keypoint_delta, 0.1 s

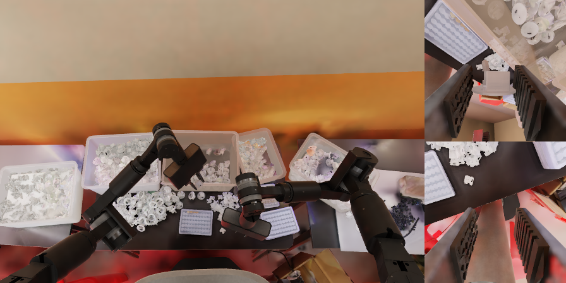R 110 1061 189, -1 100 -1, 94 1 -34, 30. L -43 1062 361, 35 90 -25, 66 -4 75, 32. Camera 1242, 1 90 44, 100 -1 0

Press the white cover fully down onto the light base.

R513496505497499506506499504 L513508557449515489489511538
